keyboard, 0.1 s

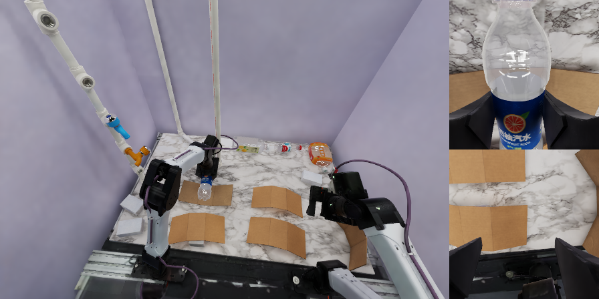R 366 640 288, 9 85 52, 97 3 -22, 89. L -73 777 539, 5 95 32, 99 -1 -12, 52. Camera 851, 1 73 69, 100 -2 0

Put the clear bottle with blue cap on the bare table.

L> a12 r1 w7 e3 x4
